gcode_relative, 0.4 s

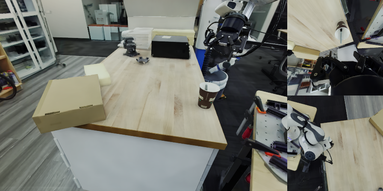R 358 -23 233, 10 57 -81, -99 14 -2, 88. Camera 276 624 433, 48 -68 -55, -82 -57 0

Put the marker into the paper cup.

G91 G1 X0.1 Y-0.5 Z-0.2 A-0.3 B0.1 C-0.3 S87.8
